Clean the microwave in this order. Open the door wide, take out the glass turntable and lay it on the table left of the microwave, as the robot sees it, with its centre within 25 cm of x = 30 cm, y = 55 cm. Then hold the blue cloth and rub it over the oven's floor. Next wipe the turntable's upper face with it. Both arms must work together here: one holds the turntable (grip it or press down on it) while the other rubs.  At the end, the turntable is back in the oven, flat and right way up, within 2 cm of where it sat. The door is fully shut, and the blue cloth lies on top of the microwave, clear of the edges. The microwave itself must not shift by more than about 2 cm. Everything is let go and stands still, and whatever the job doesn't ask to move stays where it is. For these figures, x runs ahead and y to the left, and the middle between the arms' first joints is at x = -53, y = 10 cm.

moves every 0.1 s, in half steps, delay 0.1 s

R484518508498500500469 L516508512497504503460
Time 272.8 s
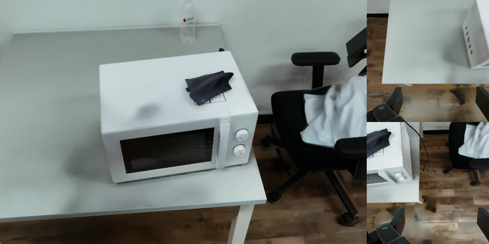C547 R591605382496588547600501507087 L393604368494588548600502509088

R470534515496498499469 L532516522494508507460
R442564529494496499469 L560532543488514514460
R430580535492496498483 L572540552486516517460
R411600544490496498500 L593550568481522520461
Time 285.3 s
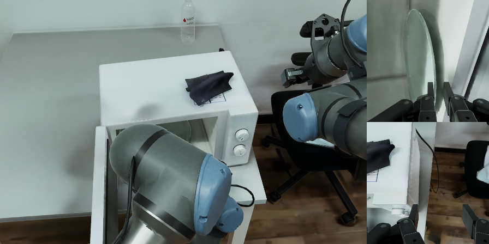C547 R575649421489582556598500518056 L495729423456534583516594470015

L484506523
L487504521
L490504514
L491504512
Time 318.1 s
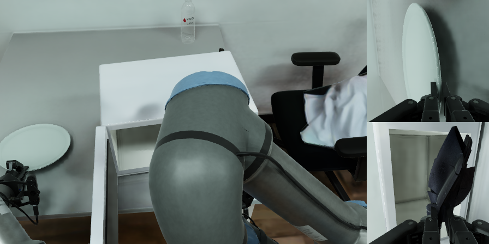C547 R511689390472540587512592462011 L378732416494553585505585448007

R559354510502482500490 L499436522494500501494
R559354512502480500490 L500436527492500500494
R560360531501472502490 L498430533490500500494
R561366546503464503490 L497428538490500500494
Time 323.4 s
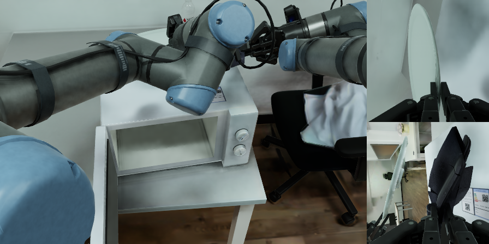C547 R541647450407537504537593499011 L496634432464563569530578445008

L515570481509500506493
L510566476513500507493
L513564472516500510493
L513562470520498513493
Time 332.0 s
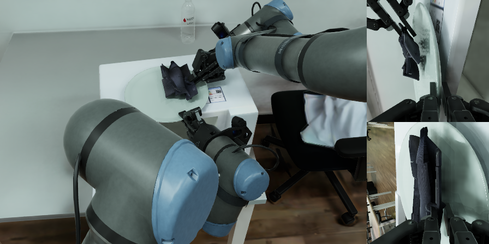C547 R504670444423559476556581517011 L502677420454525586512597478009

R396504471
R413506477
R429506481
R492508500
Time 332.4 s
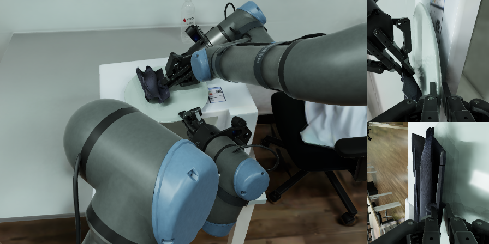C547 R486669439422559476556581517011 L502677420454525586512597478009

R541508516
R594508535499500498490
R609506541
R617506545
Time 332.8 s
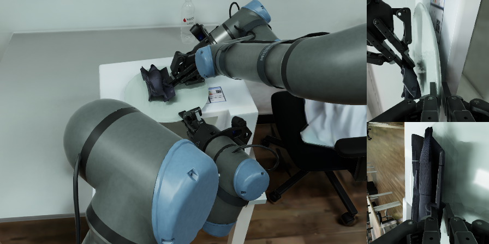C547 R497670443423559476557581517011 L502677420454525586512597478009

R613504544500500498490
R598472538500500502490
R580440528499500506490
R578414519498508516490
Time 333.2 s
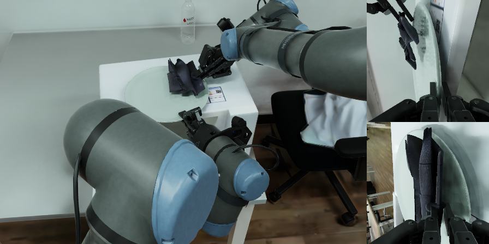C547 R515666450423558475556581516011 L502677420454525586512597478009

R589406515497516522490
R609424508495528528490
R620440504494534532490
R598464501496532526490
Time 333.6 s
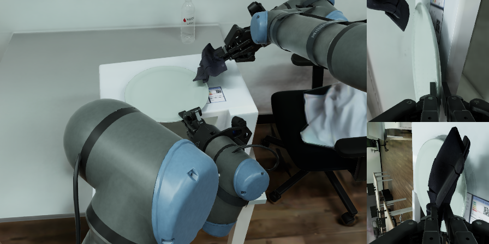C547 R533653452412545486545589507010 L502677420454525586512597478009

R571472503497522520490
R531486501498510510490
R516492500499504504490
hold
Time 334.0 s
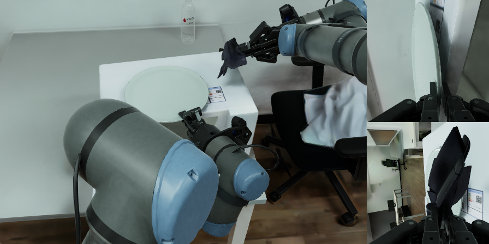C547 R542649452407537494537593501010 L502677420454525586512597478009

hold
hold
hold
L500478500
L500456498
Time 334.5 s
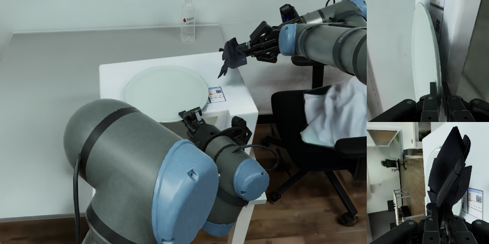C547 R542649452408538494538593502010 L502676420454525586511597478009

L500434498
L501428496
L500422490
L500418484500502500492
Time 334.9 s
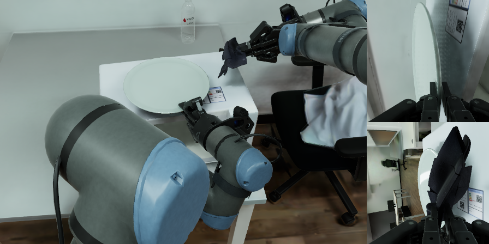C547 R542649452408538494538593502010 L502665419454525585511597478009

L502428447
L504440415
L506468372
L506484357
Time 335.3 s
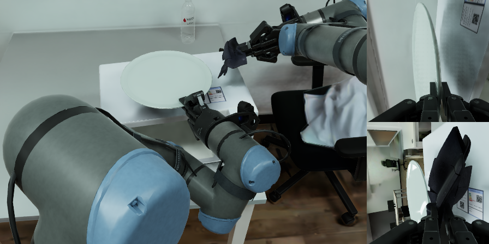C547 R542649452408538494538593502010 L503654406455525586511597477009

L507500343
L507498343
L507512345
L506524347
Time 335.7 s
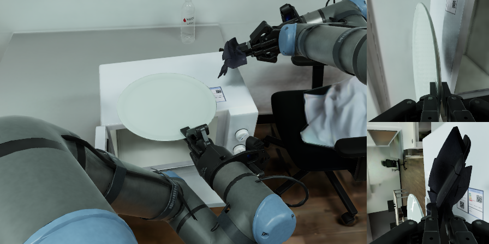C547 R542649452408538494538593502010 L504655378455525586511597477009

L506566374
L504598398
R478504499 L502636447
R457508498500502500490 L500648475
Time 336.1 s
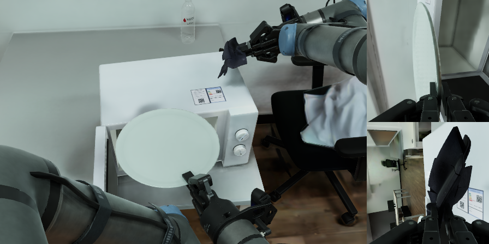C547 R541649452408538495538593502010 L505671359455525586511597478009

R425516494500504500490 L498656501
R411524493500506500490 L497656503
R395530491500506500490 L492640531
R391532492500506500490 L491622555502500500492
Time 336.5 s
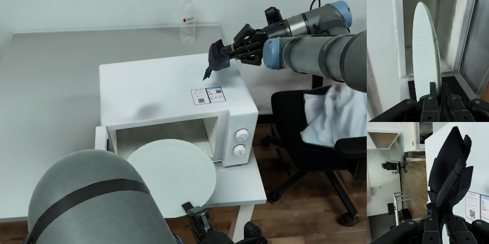C547 R528651451407537497537593502010 L505695359455525586511597478009

R387532491500506500490 L483576586
R387532491498506500490 L483544597
R389532490498506500490 L481512596
R391536490498506500490 L485508587
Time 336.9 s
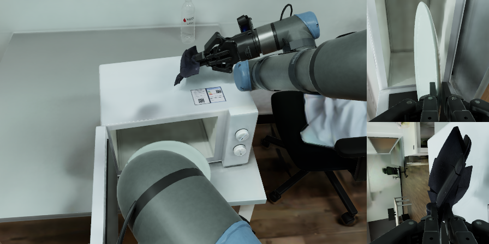C547 R506656449407537501537593500010 L502709376455524586511597478010

R444550493499504494490 L487502561
R497562495499504485490 L491502545
R548566497500502482490 L495502519
R558556500500502482490 L500502510
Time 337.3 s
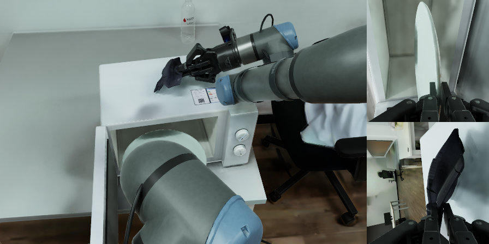C547 R501666448410543503543590499010 L500709385455524586511597478010

R558546500499500487490
R553540501498500489490
R541528500
R535520500
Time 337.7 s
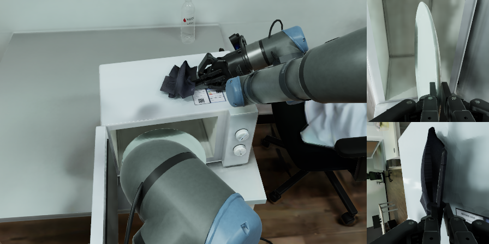C547 R511673448413549503549587498010 L500709385455524586511597478010

R518510500
R508506500
hold
hold
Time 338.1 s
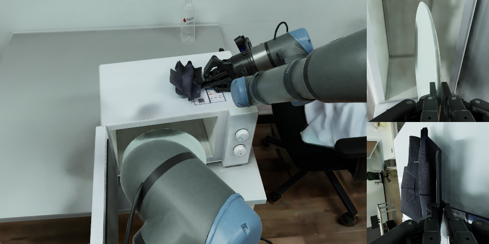C547 R513674448413549503549587498010 L500709385455524586511597478010

hold
hold
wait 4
R500502500500500500514 L495500521
R500500500500500500509 L489500545
